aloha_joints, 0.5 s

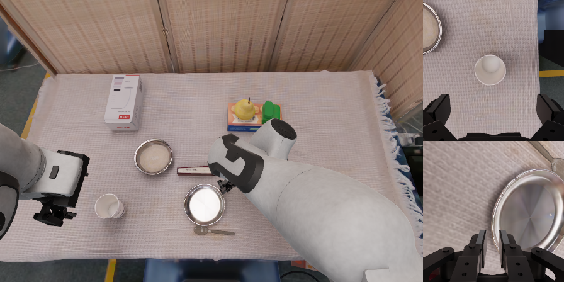R joints 4 18 9 -135 32 138 87, 439 -85 54, -23 36 -90, -51 75 43, 14. L joints 0 -40 0 -153 0 113 45, 334 254 303, 1 0 -100, -100 0 -1, 85. Camera 238 -72 873, 41 6 -91, 9 -100 -2
[0.008, -0.702, -0.001, -2.673, 0.006, 1.976, 0.791, 1.00, 0.062, 0.306, 0.155, -2.351, 0.558, 2.407, 1.518, 0.16]

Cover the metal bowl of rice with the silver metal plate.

[0.008, -0.702, -0.001, -2.673, 0.006, 1.976, 0.791, 1.00, 0.070, 0.361, 0.178, -2.371, 0.590, 2.481, 1.485, 0.16]
